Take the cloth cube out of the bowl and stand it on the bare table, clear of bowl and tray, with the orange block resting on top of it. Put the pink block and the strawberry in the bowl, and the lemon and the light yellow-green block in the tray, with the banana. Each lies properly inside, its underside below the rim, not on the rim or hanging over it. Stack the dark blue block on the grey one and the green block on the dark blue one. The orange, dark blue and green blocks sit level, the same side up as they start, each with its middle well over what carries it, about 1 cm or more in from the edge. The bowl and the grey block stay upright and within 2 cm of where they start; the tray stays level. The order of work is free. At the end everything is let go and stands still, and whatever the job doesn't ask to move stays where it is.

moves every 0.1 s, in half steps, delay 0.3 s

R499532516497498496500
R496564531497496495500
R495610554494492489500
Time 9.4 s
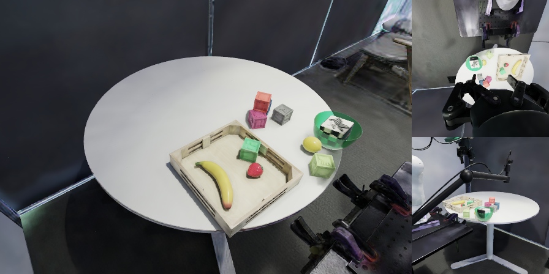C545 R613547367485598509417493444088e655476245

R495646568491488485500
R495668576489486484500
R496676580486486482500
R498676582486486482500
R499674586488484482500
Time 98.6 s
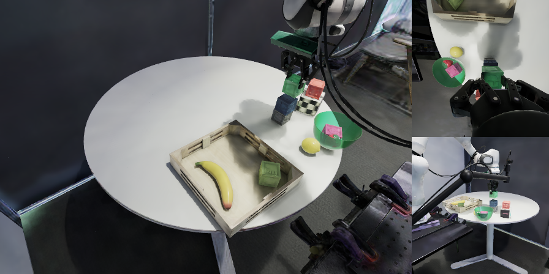C545 R576608426502600500437501577048e596483325

R484532511501498506490
R484530513503498505490
R485526515503498505490
R485520515504498507490
R485516515504498507490
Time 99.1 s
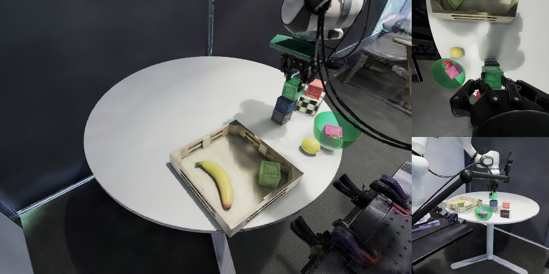C545 R576611425503600499437503578048e595484326

R485514517504498507490
R485514517504496507490
R483514518504496507490
R487512515503498505490
R492508512
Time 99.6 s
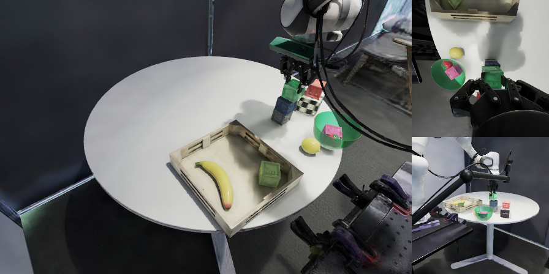C545 R576613425502600499437502578048e594485326

R495504507
R496500503
R498498500
hold
hold
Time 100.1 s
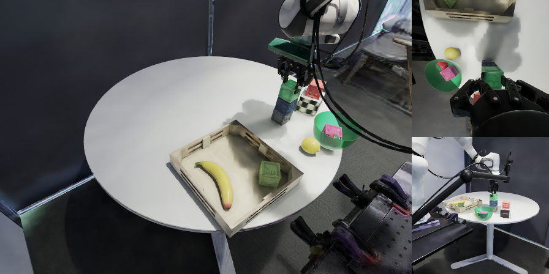C545 R575615427500600500437500577048e594486328

hold
hold
R502500498500500500534
R502502498500500500534
R501470496500500498534
R501440494500500498526
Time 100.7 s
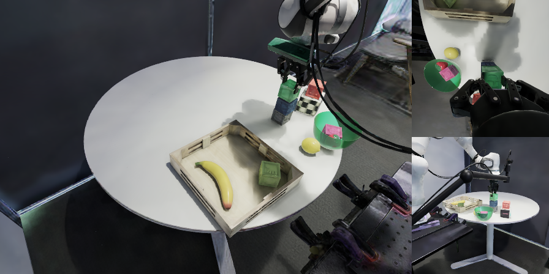C545 R574614428499600500436499577048e594486328

R509426451503506493517
R519418402502512489507
R527442352503518485500
R531468318503520485500
R538508313505520487500
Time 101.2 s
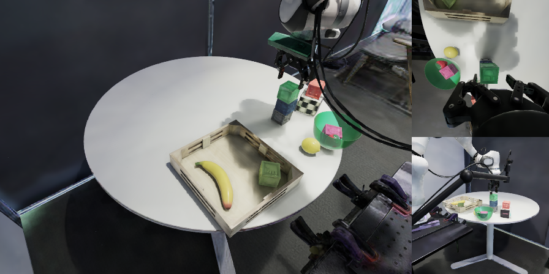C545 R574609428500600503437498578082e595483325

R543536318508520488500
R550570341508522490506
R551592365510522490506
R550610402510520490505
R548620435510520490500
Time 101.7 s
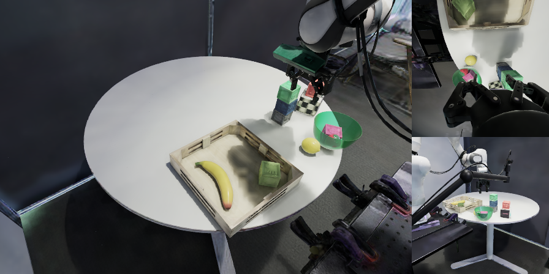C545 R578608402511599505446502584082e601473311

R540608467510516490500
R531596490510514490500
R516562501507512493500
R509534504505508495500
R504512507504506497500
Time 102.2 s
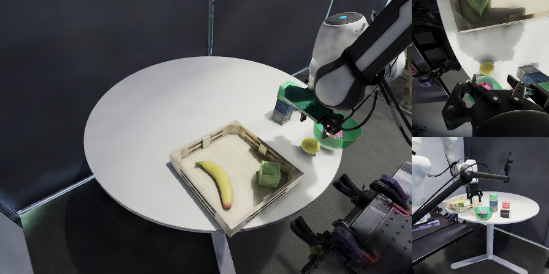C545 R586628387517598508455500589088e597474310

R498500509502506500500
R497496507
R499496504
hold
hold
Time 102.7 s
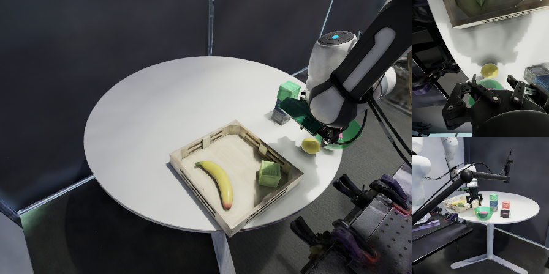C545 R588634386520597510457500590088e590479313

hold
hold
hold
hold
R507530503500498500500
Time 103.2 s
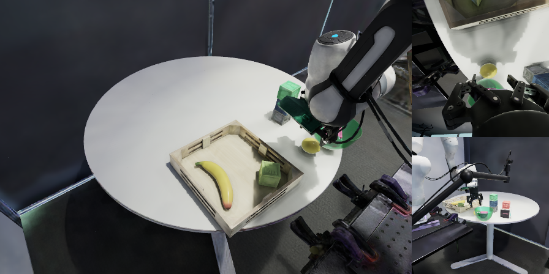C545 R588634387520597510459499591088e590480314

R514562507500494500500
R518578507
R520584508502494500500
R514562507502494500500
R504538509502494500500
R496518509502494502500
R493506507502494502500
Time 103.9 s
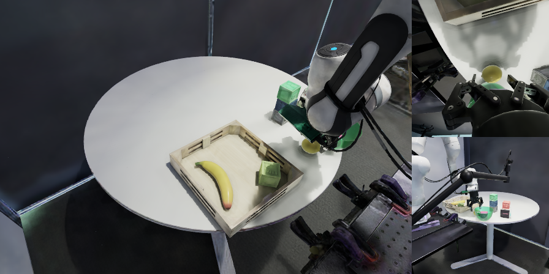C545 R591643386520597509459500591088e588484319

R493504505502494502500
R497504505500494502500
R496504503
R498504502
hold
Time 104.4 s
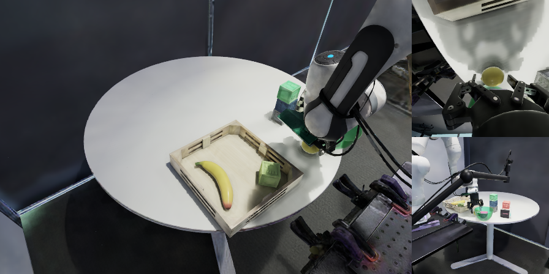C545 R591646387521597509459500591088e586487321

hold
hold
hold
hold
hold
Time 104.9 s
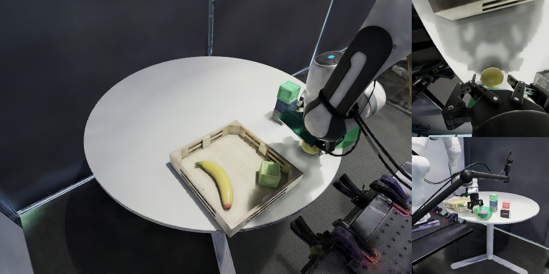C545 R591646388520597510457500590088e586487322

R500500498500500500460
R502500498500500500460
R502500498500500500460
R502500498500500500460
R502498498500500500460
R502498498500500500460
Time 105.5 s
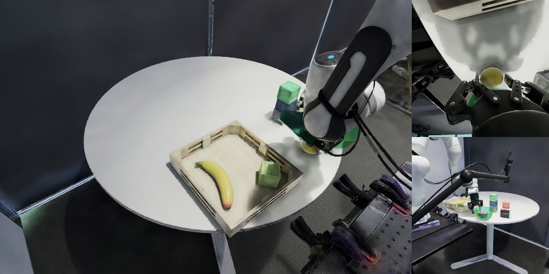C545 R591646388520597510457500590070e586487322

R482476493500500500460
R465452489500500500460
R448430486
R437410480
R434400476
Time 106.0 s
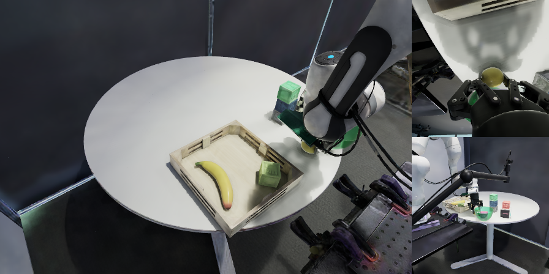C545 R590646388520597510456499590061e586487321

R436396474
R442398475
R446400476
R467424480
R487448484
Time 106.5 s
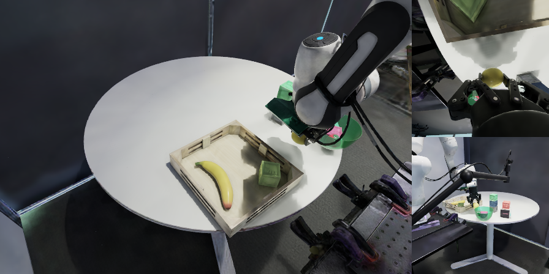C545 R577633387519597511455498589060e587481312

R505470487
R512482489499504496490
R514486489499504496490
R512486487499504496490
R508486488
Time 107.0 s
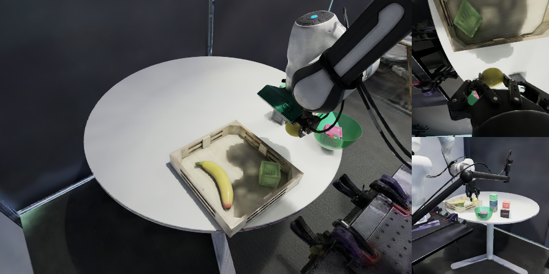C545 R571624386518598511455498589060e592475306

R502488489
R500492490
R501496494
hold
hold
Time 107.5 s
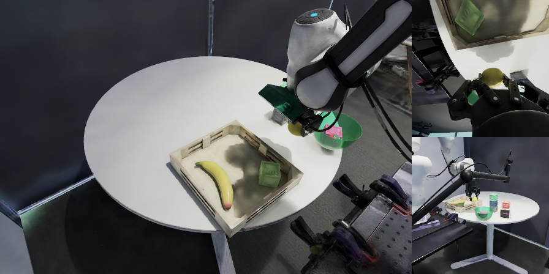C545 R572623385520597510457499590060e592475305

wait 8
R470496502500490500490
R441492500500478500490
R420490498500472500490
R405496495500468500490
R403504493498466500490
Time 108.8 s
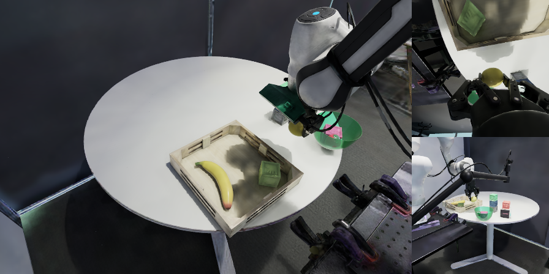C545 R571622384520597510455499590060e593474305

R407512496498464498490
R408524500497464496490
R409532502499464494490
R407538504499466494490
R407548506499466494490
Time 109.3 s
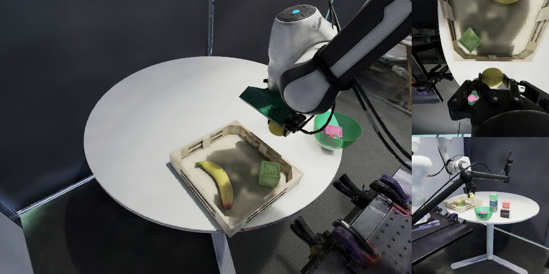C545 R554620382515598515439497579060e591475303

R410556508499466496490
R412562507499466496490
R436554509498476498490
R460566512498484498490
R478572513498490500490
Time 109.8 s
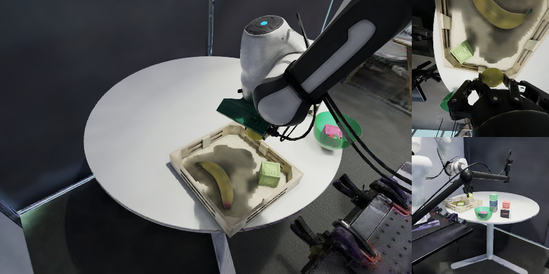C545 R537624381513597518424498565060e583480303

R486576511498492502490
R489574508498494502490
R489566504496496503490
R488550502
R488544502
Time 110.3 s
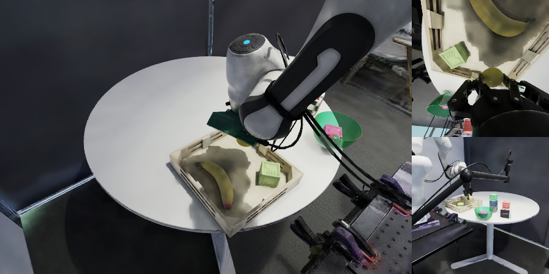C545 R532632381513597520419499558060e576486305

R490540500
R492540500
R493542497
R495542497
R495542497
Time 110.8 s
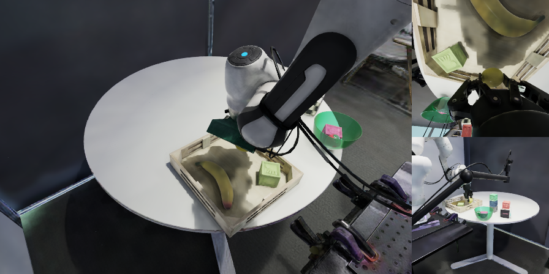C545 R532638382514597520418500558060e573490307

R493536497
R494532499
R492526500
R492524500
R492524500
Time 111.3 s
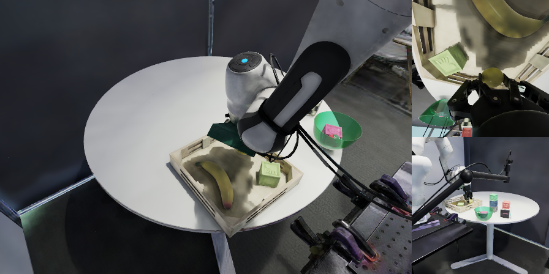C545 R532641381514597520418500557060e572492308

R493524497
R496522499
R496516501
R498508500
hold
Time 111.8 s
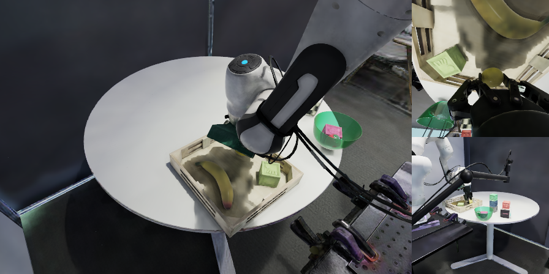C545 R531642381512597519418499557060e571493309

hold
R500496498
R500496498
R502496498
R502496498
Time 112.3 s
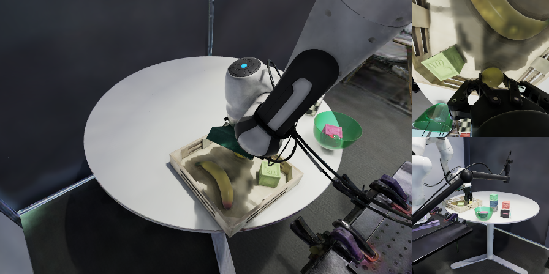C545 R531644381512598519418499557060e570494309

R502496498
R502496498
R502496498
R502496498
R502498498500500500528
R502498498500500500528
R500474492500500500528
R499448486500500500521
R495412476500500498511
R498382470
R501374465
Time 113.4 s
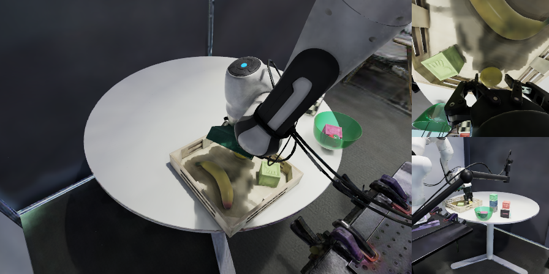C545 R530643381511598519418499557081e571493309

R505376466
R513400471
R516422476
R519454484
R520478490503504495500
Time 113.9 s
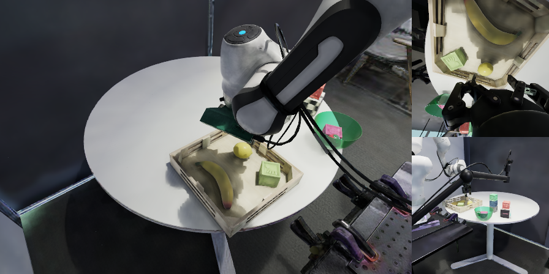C545 R526627379510598518417498556088e578484303

R519492494503504495500
R518498498503504495500
R516498501503504495500
R513496502505502495500
R510496500
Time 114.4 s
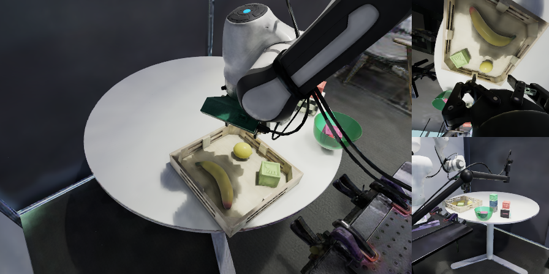C545 R526618376510598517417499555088e584478300

R506496499
R504496497
R502496500
hold
hold
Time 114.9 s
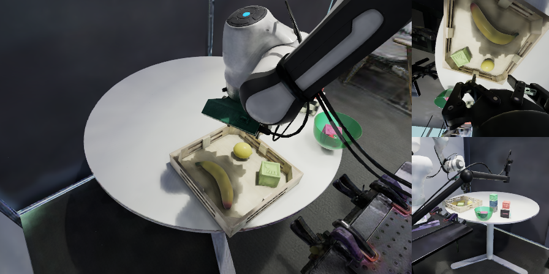C545 R528618376512597519417499556088e584478300

hold
hold
hold
hold
hold
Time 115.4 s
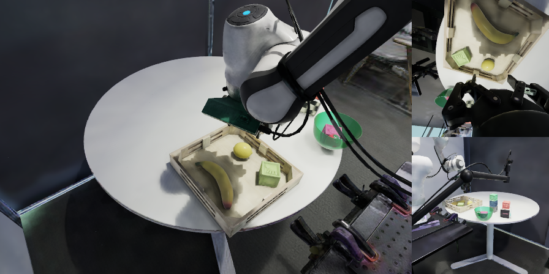C545 R528617376512597519417499556088e584478300

hold
hold
hold
hold
hold
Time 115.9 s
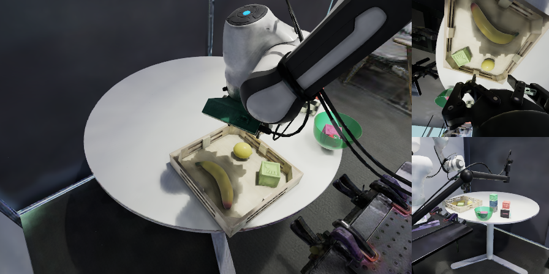C545 R528617376512597519417499556088e584478300

hold
hold
hold
hold
hold
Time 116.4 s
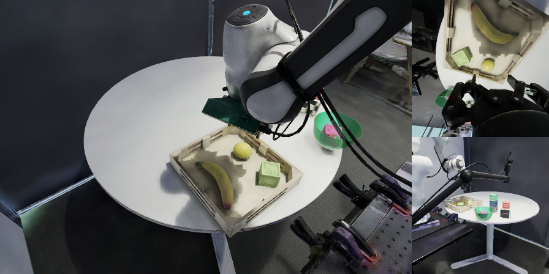C545 R528617376512597519417499556088e584478300

done
